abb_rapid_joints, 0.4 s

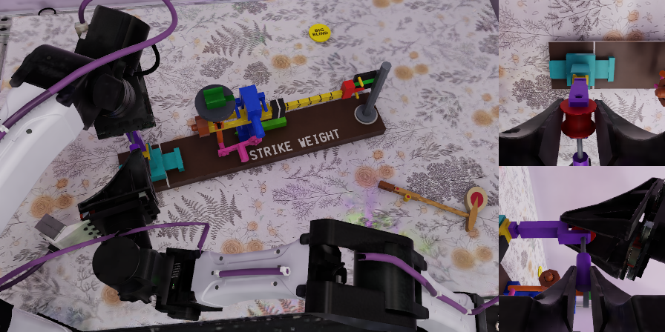R joints 79 129 85 41 64 -88, 262 174 191, 97 26 -1, 1 0 100, 14. L joints -26 92 86 -60 -17 -33, 332 186 183, 49 9 -87, 19 -98 0, 29. Camera -47 19 813, 42 -2 -91, -7 -100 -1
T_ROB_R: MoveAbsJ [79.1,128.6,85.1,41.3,64.1,-88.2], vmax, fine, tool0;
T_ROB_R: g_MoveTo 14.3;
T_ROB_L: MoveAbsJ [-25.9,91.9,86.5,-60.4,-17.3,-32.6], vmax, fine, tool0;
T_ROB_L: g_MoveTo 28.9;

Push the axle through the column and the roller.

T_ROB_R: MoveAbsJ [78.1,129.5,86.4,40.8,63.1,-88.3], vmax, fine, tool0;
T_ROB_R: g_MoveTo 0.0;
T_ROB_L: MoveAbsJ [-25.9,91.9,86.5,-60.5,-17.4,-32.6], vmax, fine, tool0;
T_ROB_L: g_MoveTo 0.0;
